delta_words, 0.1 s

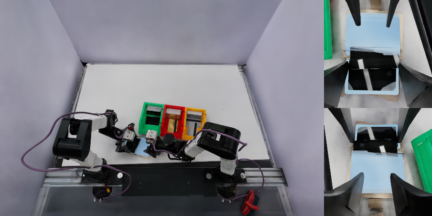R -77 927 317, -90 37 24, 26 0 97, 44. L -153 929 334, 80 57 -19, -23 -1 -97, 85. Camera 957, 0 86 52, 100 -1 0

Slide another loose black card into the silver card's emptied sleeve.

R right 2 down 4 near 1 tipright 1 open 1 L away 2 tipaway 0 close 4
